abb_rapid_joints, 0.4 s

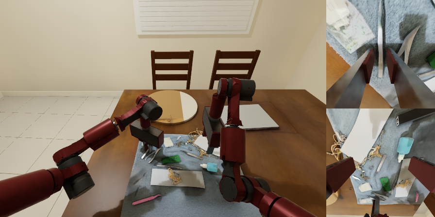R joints 151 -112 -74 -73 -31 128 83, 546 -197 112, 1 1 -100, -100 3 -1, 92. L joints -137 -108 143 -60 -28 103 -25, 584 77 25, -1 0 -100, -52 -85 1, 21. Torso joints 502. Base. Camera 91 0 662, 79 0 -61, -1 -100 -1
T_ROB_R: MoveAbsJ [150.7,-112.1,-74.1,-72.8,-31.4,127.9,82.6], vmax, fine, tool0;
T_ROB_R: g_MoveTo 91.6;
T_ROB_L: MoveAbsJ [-137.1,-108.3,142.8,-60.4,-28.2,102.6,-25.0], vmax, fine, tool0;
T_ROB_L: g_MoveTo 20.6;
Set_torso [502.0];
Set_base [0.0,0.0,0.0];

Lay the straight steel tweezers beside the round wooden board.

T_ROB_R: g_MoveTo 91.7;
T_ROB_L: MoveAbsJ [-136.8,-108.3,143.0,-59.9,-28.0,102.0,-24.8], vmax, fine, tool0;
T_ROB_L: g_MoveTo 14.8;
